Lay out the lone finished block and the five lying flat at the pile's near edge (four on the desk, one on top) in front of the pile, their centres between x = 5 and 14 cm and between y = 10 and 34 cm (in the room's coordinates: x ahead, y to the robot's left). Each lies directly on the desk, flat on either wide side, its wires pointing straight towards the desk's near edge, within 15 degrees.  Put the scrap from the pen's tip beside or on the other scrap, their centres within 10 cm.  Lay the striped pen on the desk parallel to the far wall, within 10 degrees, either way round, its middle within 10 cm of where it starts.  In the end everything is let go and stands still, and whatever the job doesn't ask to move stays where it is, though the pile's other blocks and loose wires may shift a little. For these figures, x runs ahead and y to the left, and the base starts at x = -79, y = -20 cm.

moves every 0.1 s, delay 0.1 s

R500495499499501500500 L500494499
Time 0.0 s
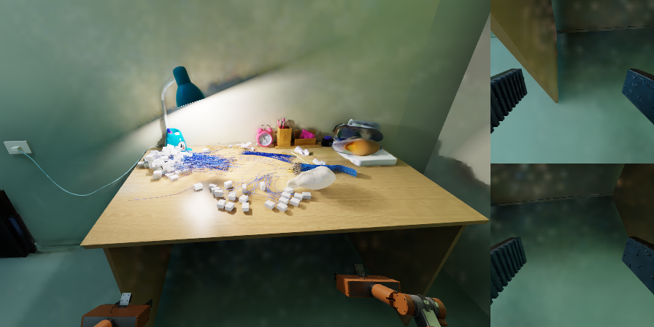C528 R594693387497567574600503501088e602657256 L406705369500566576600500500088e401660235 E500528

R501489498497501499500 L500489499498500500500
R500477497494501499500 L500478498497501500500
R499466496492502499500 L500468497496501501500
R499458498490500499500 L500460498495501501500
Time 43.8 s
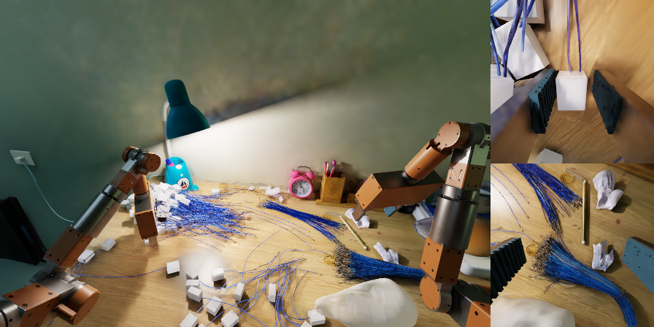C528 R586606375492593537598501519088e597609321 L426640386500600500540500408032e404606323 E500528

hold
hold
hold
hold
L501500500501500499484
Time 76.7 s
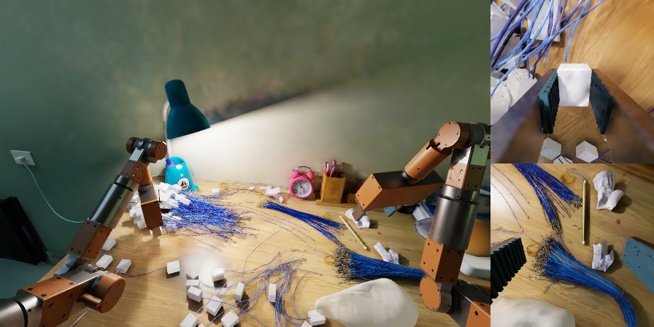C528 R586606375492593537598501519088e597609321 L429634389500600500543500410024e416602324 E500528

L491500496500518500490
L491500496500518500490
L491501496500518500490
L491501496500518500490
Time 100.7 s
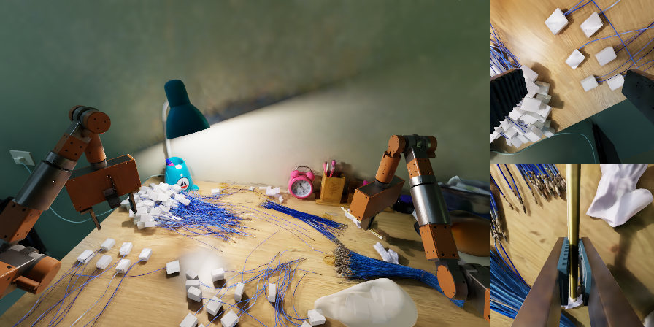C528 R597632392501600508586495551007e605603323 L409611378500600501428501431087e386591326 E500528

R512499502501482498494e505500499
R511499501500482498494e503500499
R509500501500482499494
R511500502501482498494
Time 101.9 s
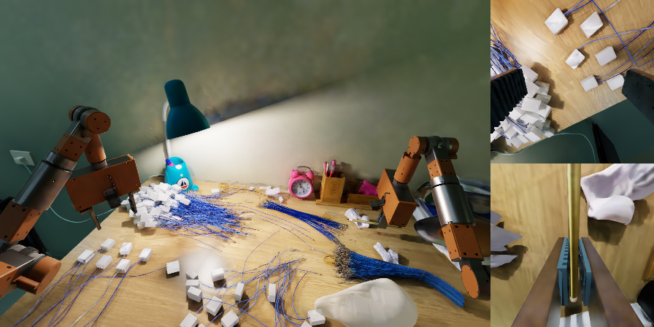C528 R611633395501600510521490597007e615601322 L409611378500600501428501431087e386591326 E500528

R502512499496498500494
R500513500495499500494
R499513500496500501494
R500509500497500501494
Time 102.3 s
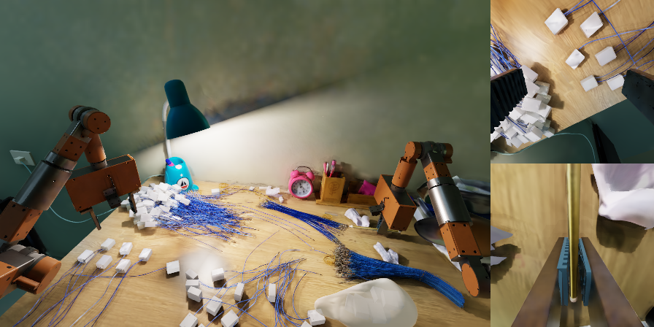C528 R612638394501600504518496598007e615601322 L409611378500600501428501431087e386591326 E500528

R500506499e492501502
R500505500e491504500
R497505500
R498502500500500500514
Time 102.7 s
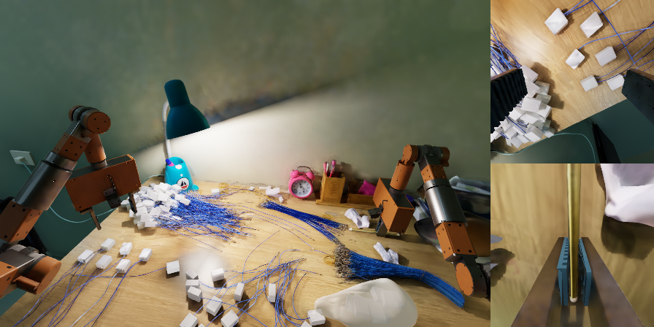C528 R612642394500600501518499598007e613601323 L409611378500600501428501431087e386591326 E500528

R500500500500500500513
R500500500500500500507
hold
hold
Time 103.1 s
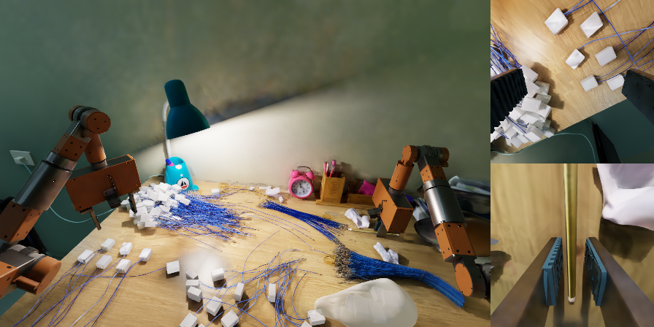C528 R612642395500600502517498598019e613601323 L409611378500600501428501431087e386591326 E500528

hold
R500495500501500500500
R500490500503500500500
R501483501505500499540
R500477501507500499540
R500475499507500499540
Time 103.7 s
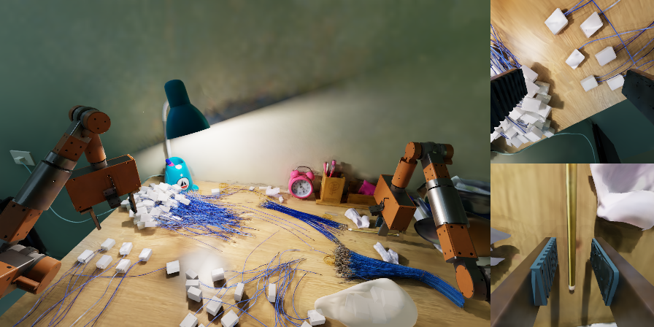C528 R612637395501600507517493598035e613602322 L409611378500600501428501431087e386591326 E500528

R500475497506500499540
R499482498504500499534e495501501
R499488498502500500522e493501501
R499493499501500500510
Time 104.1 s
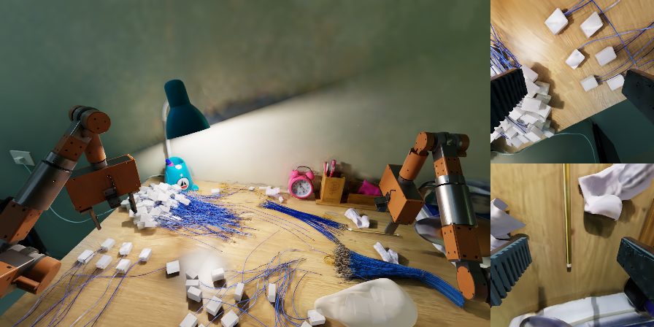C528 R612628394502599515517485597083e613603322 L409611378500600501428501431087e386591326 E500528

R500498500
hold
hold
hold
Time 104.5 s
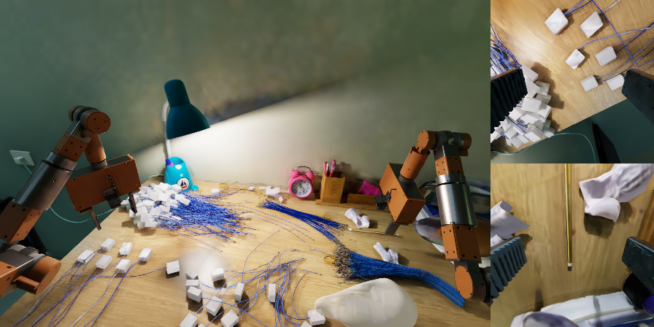C528 R611627394502599515517485597088e613603322 L409611378500600501428501431087e386591326 E500528

R500500501500501500500e500500500
R499500502501504501500e501500500
R498501503502507502500e503501499
R498502505502510503500e504500499
R498501507502513503500e504499499
R497501508503516504500e505499499
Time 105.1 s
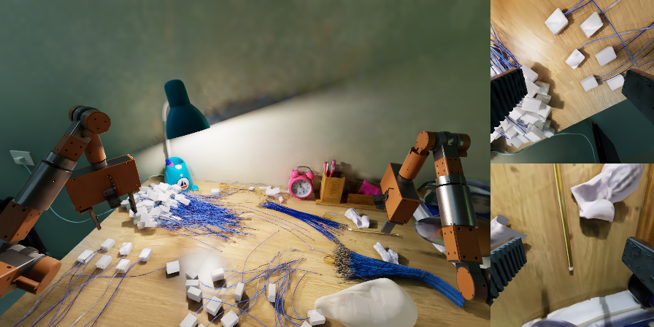C528 R610627395501598517530483594088e614603322 L409611378500600501428501431087e386591326 E500528

R496502508503517505500e505501498
R497503508503518506500e506500498
R496503509503520507500e507500498
R495503509502521507500e507499498
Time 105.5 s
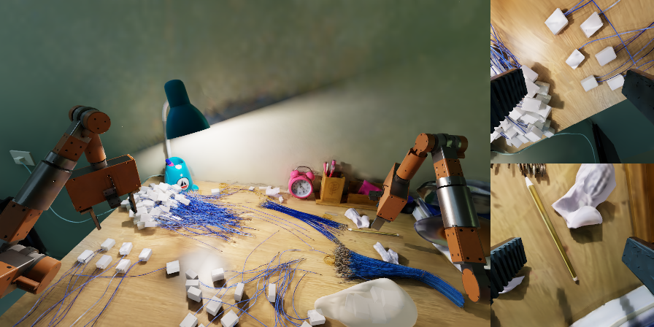C528 R608627399498598522552482583088e616603321 L409611378500600501428501431087e386591326 E500528

R495502508502520508500e506499499
R495502508502520508500e506500498
R496503507501519508500e506500498
R496503506501518508500e506500498
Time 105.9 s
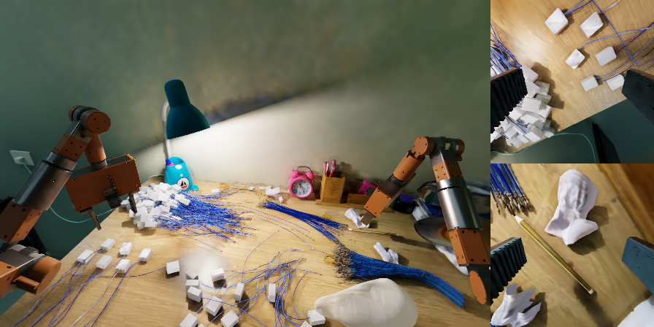C528 R606629402494596526578488562088e618603320 L409611378500600501428501431087e386591326 E500528

R496502505501517507500e506500498
R497502504500514506500e504499499
R497502504500511505500e503499499
R498501503500508504500e503499499
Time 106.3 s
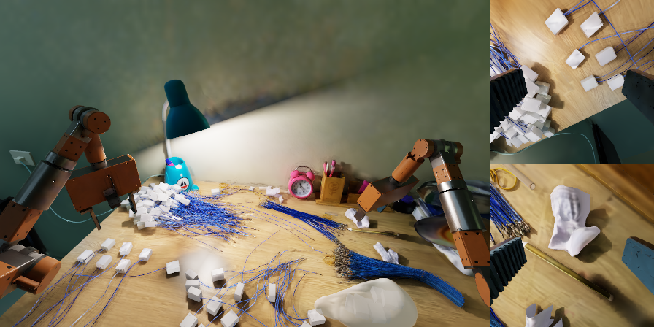C528 R604630405490595530592497539088e621603319 L409611378500600501428501431087e386591326 E500528

R499501501500505502500e502500500
R500500501e500500500
hold
hold
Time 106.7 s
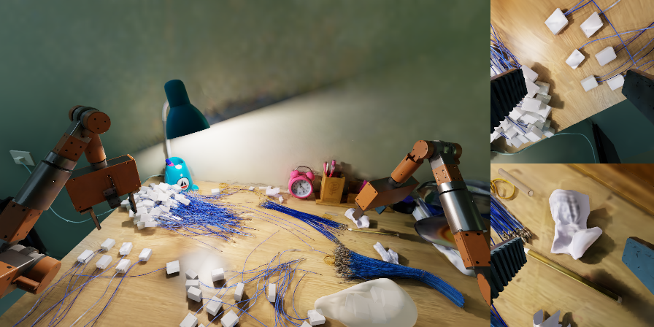C528 R603630405490595530594500533088e621603319 L409611378500600501428501431087e386591326 E500528

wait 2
R500504503499500500500
R499508507498500500500
R498509508498500499500
R498509508498500499500
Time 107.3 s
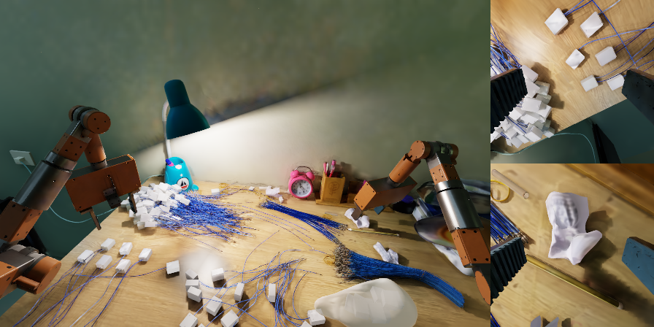C528 R603632407489595529595501532088e621602320 L409611378500600501428501431087e386591326 E500528

R498510507498499500500
R499511506498500500500e486500504
R499511503e486503503
R497511502
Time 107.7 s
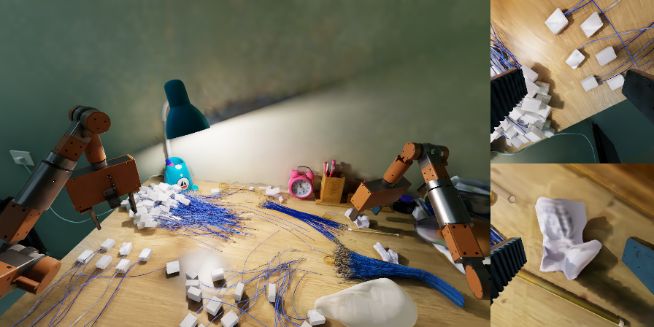C528 R604636410491596526595500532088e617601322 L409611378500600501428501431087e386591326 E500528

R498510502
R499509501
R500508500
R500506500
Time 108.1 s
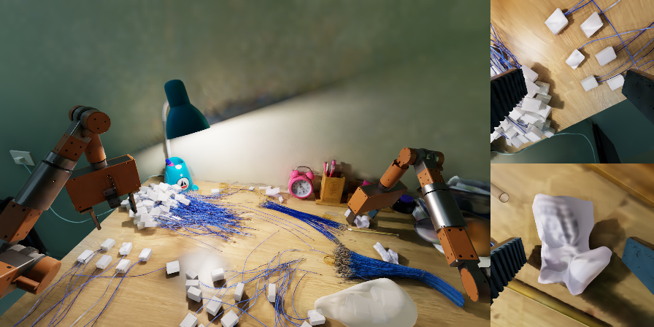C528 R602641411490596526595501532088e615603322 L409611378500600501428501431087e386591326 E500528

R500503500499500499460e493501501
R500501500499499499460e493501501
R498501500500499501460
R500501500500500501460
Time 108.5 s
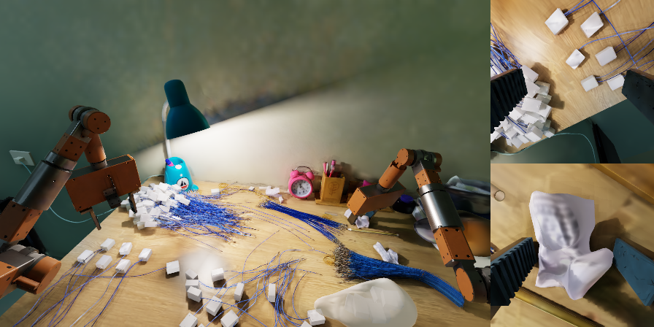C528 R602641412491596526594500533069e613603322 L409611378500600501428501431087e386591326 E500528

R500500500500500500460
R500501500500500500460
R500497498
R501492497
R502488496
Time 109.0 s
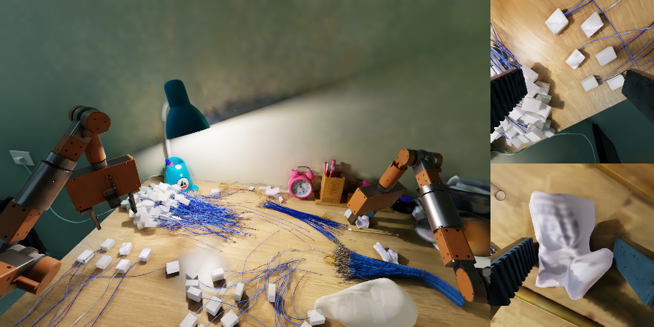C528 R602641411491596526594500533069e613603322 L409611378500600501428501431087e386591326 E500528

R502483495
R501485497
R501489498e494498502
R501495498e493501501
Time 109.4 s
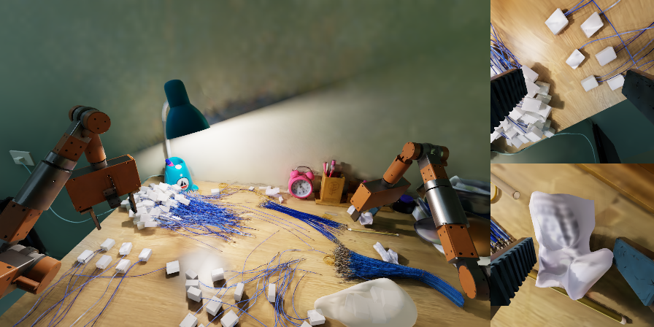C528 R603635409491596525594500533069e614602322 L409611378500600501428501431087e386591326 E500528

hold
hold
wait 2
R500498500501501500490e502500499
R499491499503502500490e510502497
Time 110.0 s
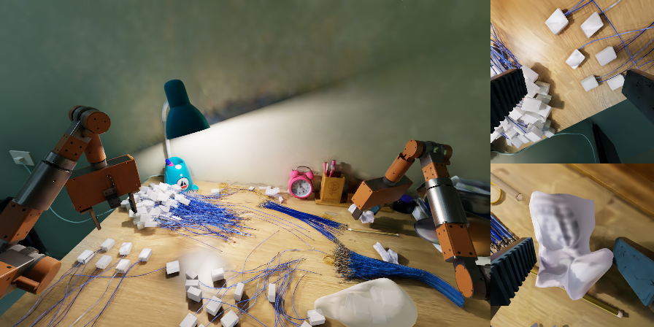C528 R603634409491596526595500533069e614602322 L409611378500600501428501431087e386591326 E500528

R497485494505503500490e519503493
R493484487505503500490e527504489
R487489477504501500490e532504487
R482499467e534505484
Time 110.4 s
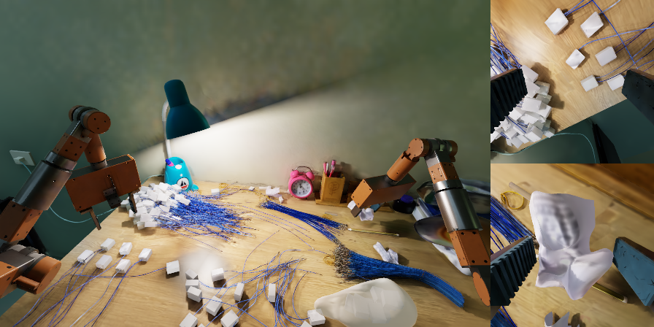C528 R599628405490594533596500529069e622603319 L409611378500600501428501431087e386591326 E500528

R481511458498498499490e533503483
R484517454495497498490e529502484
R488519459494498498490e522501487
R493513474496499499490e513500492
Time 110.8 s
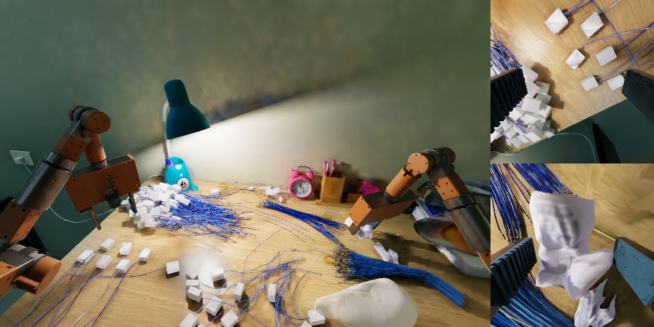C528 R591632387491595529595500532069e634605313 L409611378500600501428501431087e386591326 E500528

R499505491e505500497
hold
hold
hold
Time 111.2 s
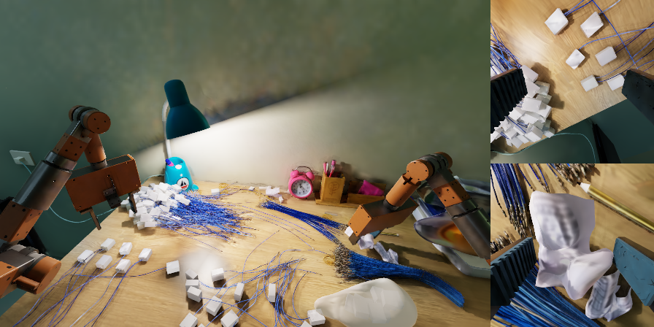C528 R590635382492596526595500532069e637605311 L409611378500600501428501431087e386591326 E500528

hold
R501505500
R500509500
R500510499
R500510499e489515496
R500508500e487516497
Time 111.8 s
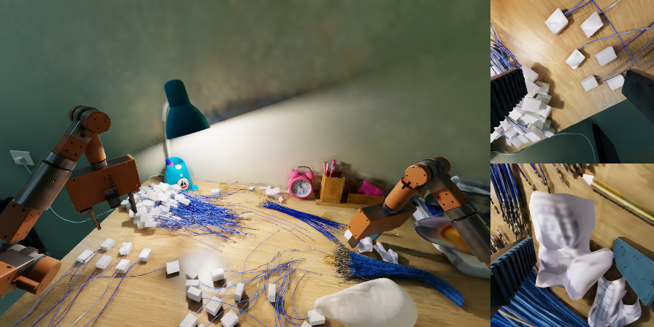C528 R591638382492596526595499532069e637607310 L409611378500600501428501431087e386591326 E500528

R498507500
R499503499500499501514
R500500499500499500508
hold
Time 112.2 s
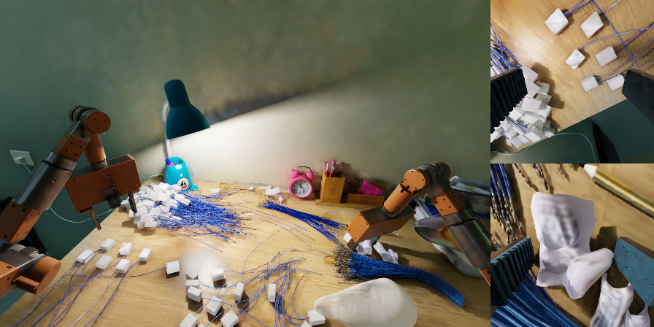C528 R590640382491596526595500532075e634611309 L409611378500600501428501431087e386591326 E500528

hold
hold
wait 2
R500495499
R500489498
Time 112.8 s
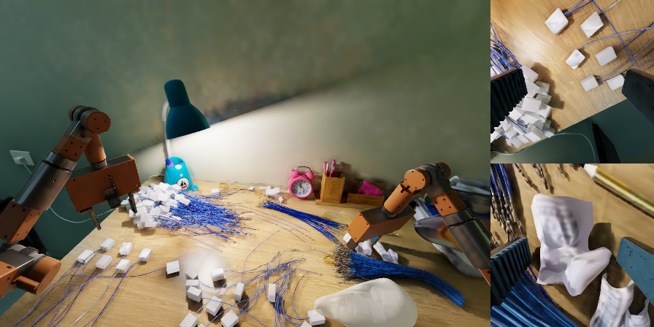C528 R590640382491596526595500533078e634611309 L409611378500600501428501431087e386591326 E500528

R499479497e489499507
R499471496e486497510
R501468492500500501511
R505466490500500501511
